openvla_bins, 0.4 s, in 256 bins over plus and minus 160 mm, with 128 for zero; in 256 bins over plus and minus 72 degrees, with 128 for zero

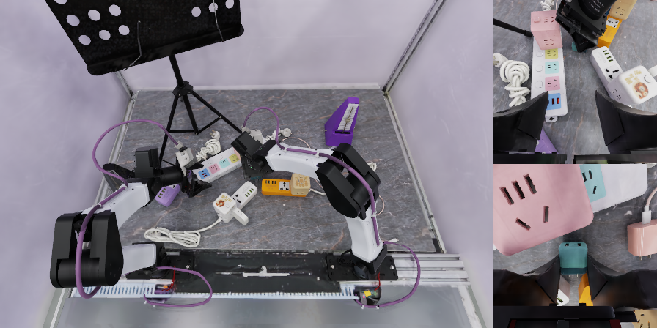R 31 27 937, -7 1 100, 98 -19 7, 41. L -139 36 848, 86 -17 48, 42 78 -47, 75. Camera 850, -3 -49 -87

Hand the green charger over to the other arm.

127 119 112 129 127 127 82 137 115 121 116 131 128 141
